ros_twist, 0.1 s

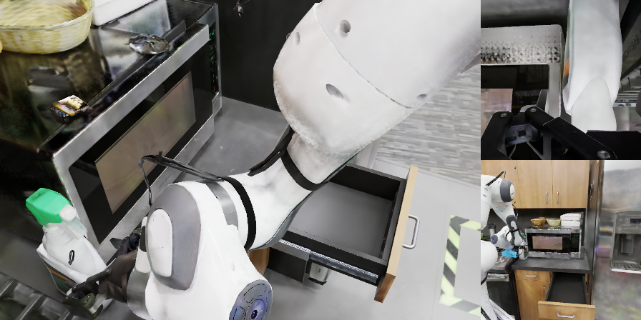R 569 413 127, 83 26 -50, -30 96 0, 89. Camera 145 453 705, 56 -45 -70, -63 -78 0

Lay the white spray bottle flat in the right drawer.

twist: {linear: {x: 0.043, y: 0.015, z: -0.029}, angular: {x: 0.00, y: 0.00, z: 0.00}}
gripper: {position: 0.089}
